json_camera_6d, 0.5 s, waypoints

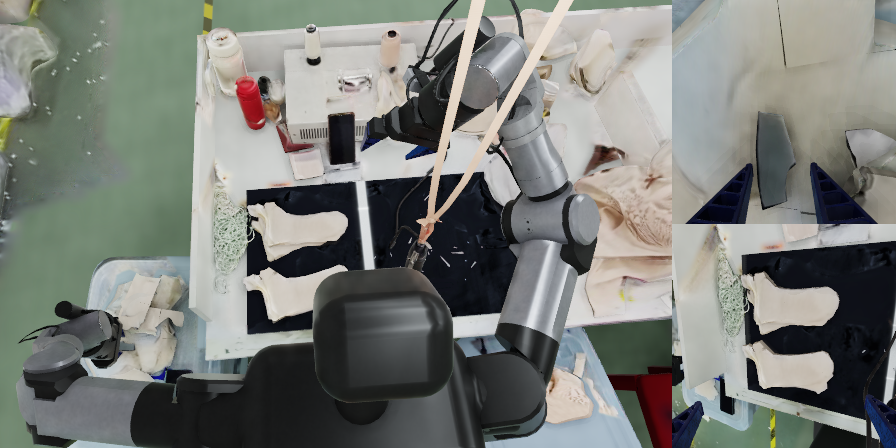R 99 -142 924, -47 23 85, 88 9 46, 103. L -575 320 1263, -14 31 94, 2 -95 31, 39. Camera 1214, -2 -40 -92
{"right": {"position": [0.099, -0.142, 0.924], "rotation": [-0.028, -0.969, 0.244, 0.881, 0.091, 0.464], "gripper": 0.103}, "left": {"position": [-0.575, 0.320, 1.263], "rotation": [-0.990, -0.057, -0.126, 0.015, -0.950, 0.311], "gripper": 0.039}}

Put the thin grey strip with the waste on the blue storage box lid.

{"right": {"position": [0.099, -0.142, 0.924], "rotation": [-0.027, -0.970, 0.243, 0.881, 0.091, 0.464], "gripper": 0.103}, "left": {"position": [-0.566, 0.301, 1.219], "rotation": [-0.990, -0.094, -0.107, 0.056, -0.947, 0.315], "gripper": 0.040}}
